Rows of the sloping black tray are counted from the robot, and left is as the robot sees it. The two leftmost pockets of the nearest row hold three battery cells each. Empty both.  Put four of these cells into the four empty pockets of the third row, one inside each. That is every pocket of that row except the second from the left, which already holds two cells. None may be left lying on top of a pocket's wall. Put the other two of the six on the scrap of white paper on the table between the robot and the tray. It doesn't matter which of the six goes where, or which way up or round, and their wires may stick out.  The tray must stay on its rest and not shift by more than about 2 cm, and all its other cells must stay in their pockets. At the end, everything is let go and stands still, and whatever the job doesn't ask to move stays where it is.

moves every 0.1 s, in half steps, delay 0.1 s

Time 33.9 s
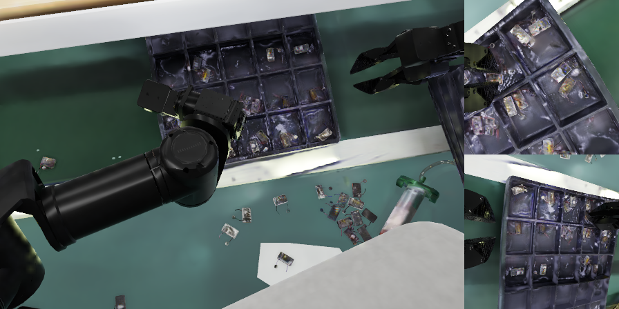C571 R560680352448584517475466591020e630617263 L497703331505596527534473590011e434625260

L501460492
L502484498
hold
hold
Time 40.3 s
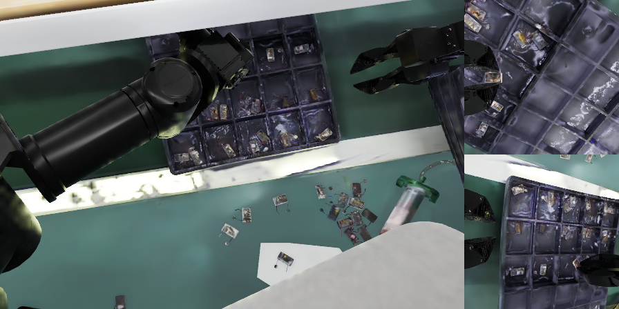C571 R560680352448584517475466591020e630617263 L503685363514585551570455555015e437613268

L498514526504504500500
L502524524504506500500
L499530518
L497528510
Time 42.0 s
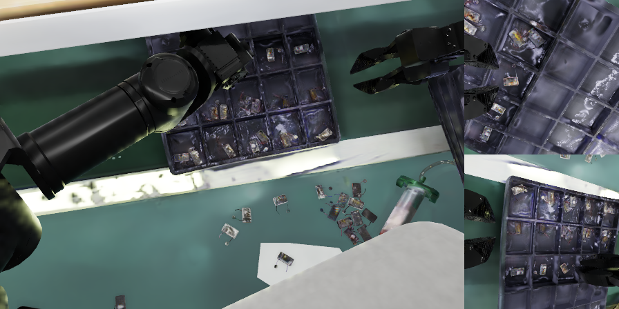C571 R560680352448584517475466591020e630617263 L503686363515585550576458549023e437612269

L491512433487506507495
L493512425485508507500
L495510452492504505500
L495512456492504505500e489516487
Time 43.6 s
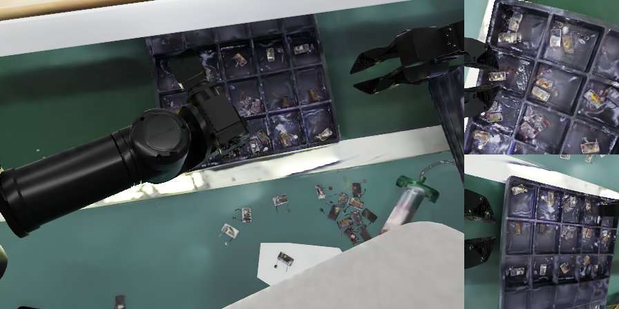C571 R560680352448584517475466591020e630617263 L498698325505597523587485546019e427616261

L500518504e506494506
L500516504
L500514504
L500512504
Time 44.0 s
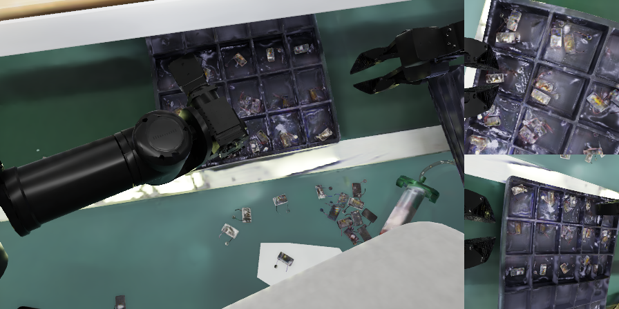C571 R560680352448584517475466591020e630617263 L498701325505597523587485546019e427616262

L500508502
hold
hold
hold
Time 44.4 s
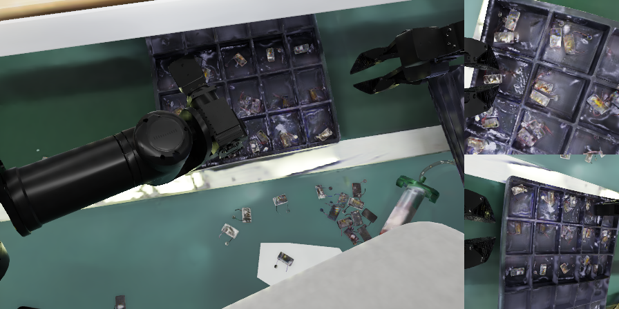C571 R560680352448584517475466591020e630617263 L498703325504597523587485546019e428616262

hold
L502506502
L504512504
L502510502
L500508502
L500508502
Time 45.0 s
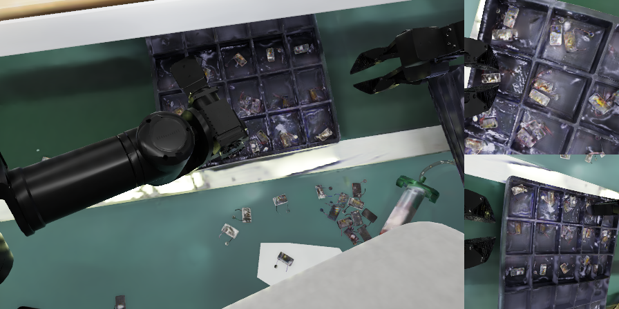C571 R560680352448584517475466591020e630617263 L498704326505597523587485546019e429617262

L500508502
L500506500
L500506502
L500506502
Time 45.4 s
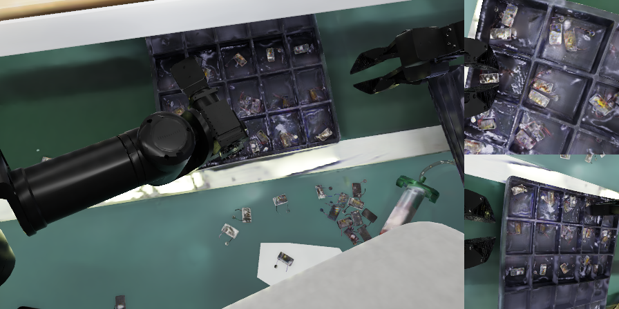C571 R560680352448584517475466591020e630617263 L498705326505597523587485546019e429617262

L500500500
hold
L500500500
L498498498
L498496498
hold
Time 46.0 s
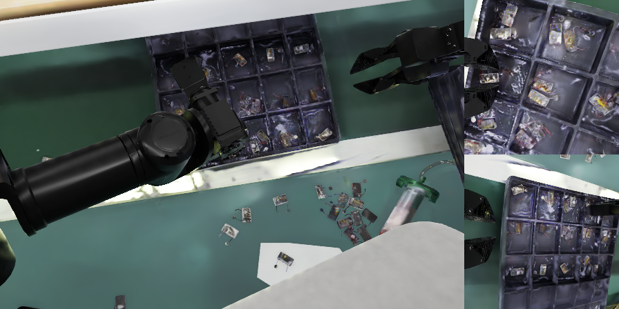C571 R560680352448584517475466591020e630617263 L498705326505597523587485546019e429617262

hold
L498500500
hold
L498502500500500500490
L498502502500500500490
L498498502500500500492
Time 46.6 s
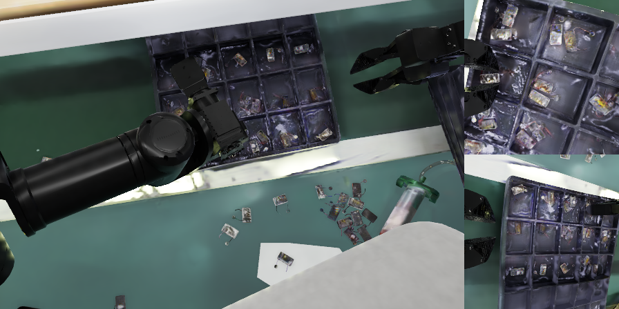C571 R560680352448584517475466591020e630617263 L498705326505597524587485546017e429617262

L498494500500500500495
L496468498
L496444494
L500456500500500500505
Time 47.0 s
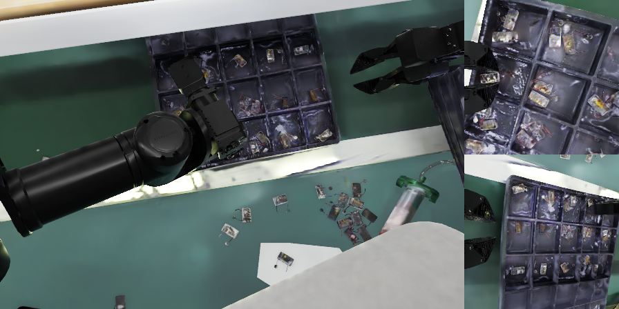C571 R560680352448584517475466591020e630617263 L497702325504597523587485546014e428616262

L502482502
hold
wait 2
L518494475496496496500
L534486452495494492500
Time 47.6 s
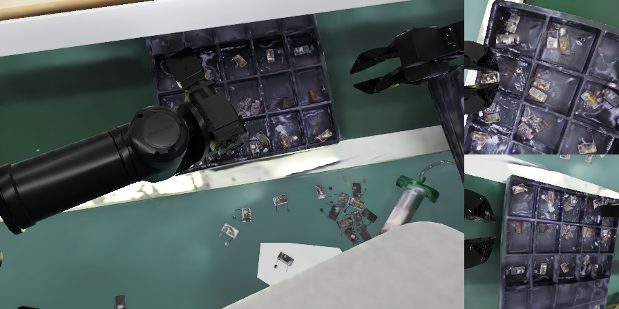C571 R560680352448584517475466591020e630617263 L497698324504597523587485547014e426615262

L547488437493494487500
L547492437493492489500
L542496443493492491500
L544500443493494489500
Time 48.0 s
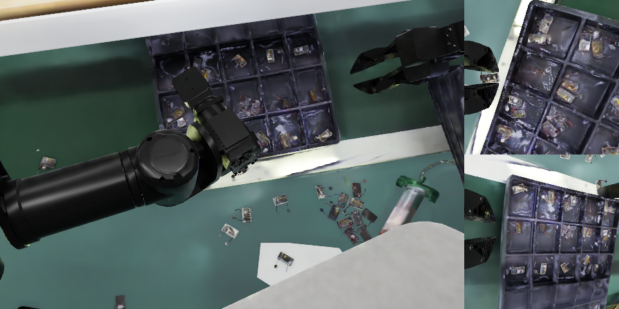C571 R560680352448584517475466591020e630617263 L505696313509598519583482553014e426618260

L546502441493494489500
L549502437491494489500e508512497
L533500460494496494500e506498504
L531504462496496494500
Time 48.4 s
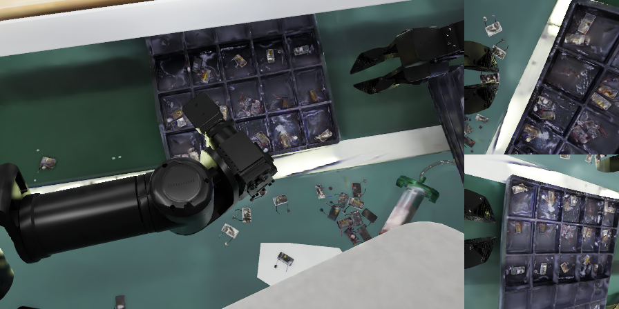C571 R560680352448584517475466591020e630617263 L513696303514598514579480558014e427621258

L539506453495494492500
L551510435491494489500
L533506458494496494500
L531508460496496494500
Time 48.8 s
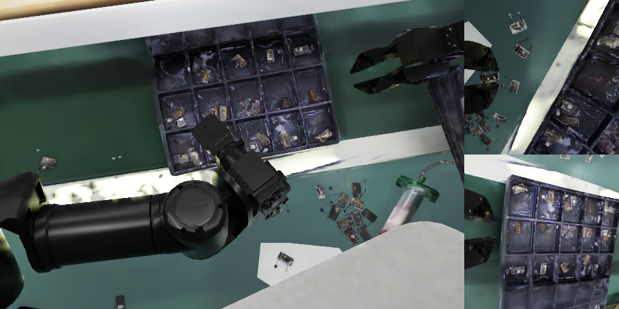C571 R560680352448584517475466591020e630617263 L520698293519598510575479563014e429625257

L537514453495494492500e512516495
L549518435491494487500e519522491
L547522435491494489500
L547526437491492489500
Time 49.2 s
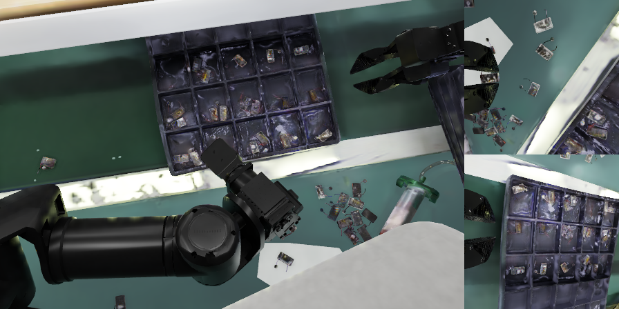C571 R560680352448584517475466591020e630617263 L527700284525597508570477567014e432629256

L540522449495494492500
L536526452495494492500
L537530453493494491500
L525524466494496494500
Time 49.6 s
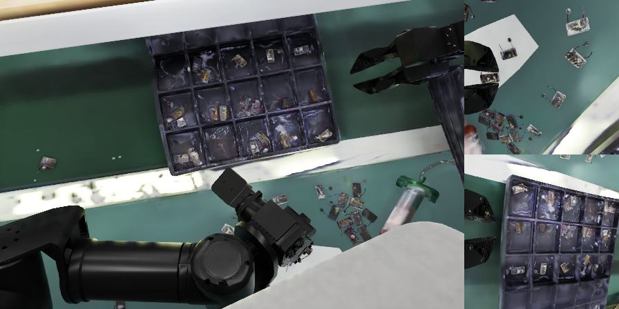C571 R560680352448584517475466591020e630617263 L535705274530595505565476572014e436635252

L518524475496496496500
L515528481496496496500
L511524483496496496500
L507522488
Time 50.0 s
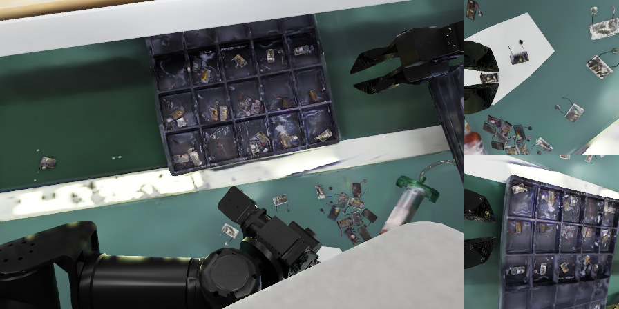C571 R560680352448584517475466591020e630617263 L539710269534594503562476574014e438639248

L504524494
L502518496
L502508496498500498514
L502502500500500498508
